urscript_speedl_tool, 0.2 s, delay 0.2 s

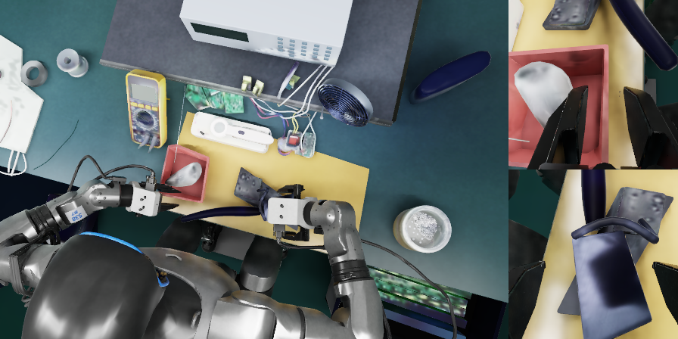R -17 792 -26, -63 77 1, 5 3 100, 81. L -256 792 3, 74 68 -5, -19 12 -97, 26. Camera 876, -9 99 9, 100 9 0

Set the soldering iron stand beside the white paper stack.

speedl(in_tool([-0.059, 0.016, -0.059, -0.49, 0.02, 0.55]), a=5) # right
rq_move(23) # right
speedl(in_tool([0.014, -0.051, 0.009, 0.15, -0.08, -0.21]), a=5) # left
rq_move(152) # left
